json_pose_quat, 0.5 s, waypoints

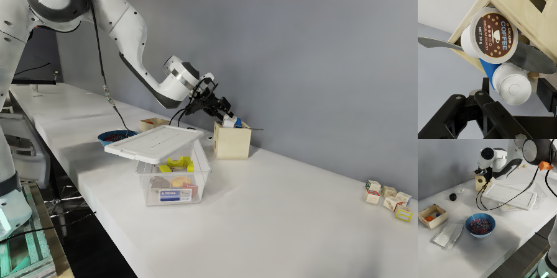R 777 -164 172, 67 -38 -63, 9 89 -44, 59. Camera 60 -749 367, 68 66 -32, 71 -71 6
{"arm": {"position": [0.777, -0.164, 0.172], "rotation": [0.363, -0.041, 0.903, -0.226], "gripper": 0.059}}

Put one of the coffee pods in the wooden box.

{"arm": {"position": [0.790, -0.168, 0.165], "rotation": [0.370, -0.043, 0.901, -0.221], "gripper": 0.060}}
